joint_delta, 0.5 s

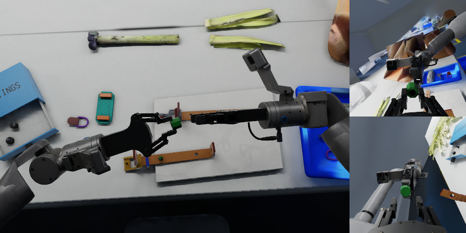R joints 55 46 -69 -72 103 51 62, 441 -56 267, -6 99 12, 34 13 -93, 35. L joints -71 57 98 -99 -56 -38 -20, 430 4 271, 23 -96 13, -89 -26 -37, 21. Camera 279 3 850, 28 -2 -96, -6 -100 0

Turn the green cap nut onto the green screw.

R489492511459542476428499 L500500500500500500500489
